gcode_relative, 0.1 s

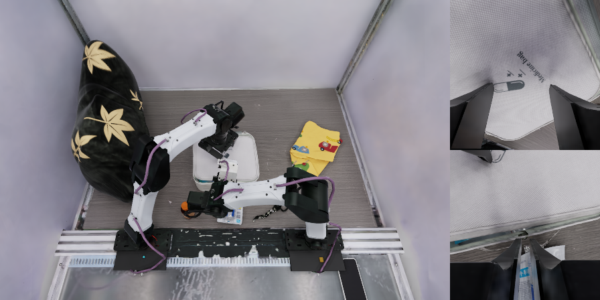R 182 -1 88, 82 -16 -56, -19 -98 0, 12. L 319 8 109, 23 8 -97, 81 -57 14, 69. Camera -178 -10 947, 51 2 -86, 0 -100 -2

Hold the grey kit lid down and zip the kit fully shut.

T1 G91 G1 X0.0 Y0.0 Z0.0 A0.0 B0.0 C0.0 S2.8
T2 G91 G1 X-0.2 Y0.4 Z-0.1 A0.0 B0.0 C0.0 S70.5
